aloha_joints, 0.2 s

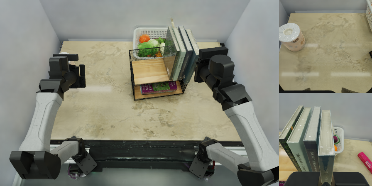R joints -38 59 70 -36 8 4, 304 -225 313, 90 15 -42, 17 -99 0, 0. L joints 46 63 63 -43 0 0, 294 309 220, 73 0 -68, 0 -100 0, 61. Camera -158 14 939, 49 0 -87, 1 -100 1
[0.806, 1.101, 1.093, -0.743, 0.005, 0.007, 0.82, -0.661, 1.028, 1.214, -0.625, 0.144, 0.071, 0.00]

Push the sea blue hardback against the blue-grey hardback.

[0.806, 1.101, 1.093, -0.743, 0.005, 0.007, 0.81, -0.651, 0.990, 1.039, -0.493, 0.159, 0.063, 0.00]
